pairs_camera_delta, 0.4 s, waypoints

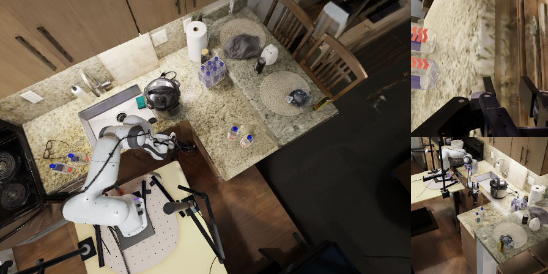R -76 85 1493, 93 17 34, -37 52 77, 30. Camera 1458, 0 -30 -96

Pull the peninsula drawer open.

position x=+49 y=+22 z=+71 rotation rx=+1.6 ry=-0.6 rz=+1.1 grip=-1
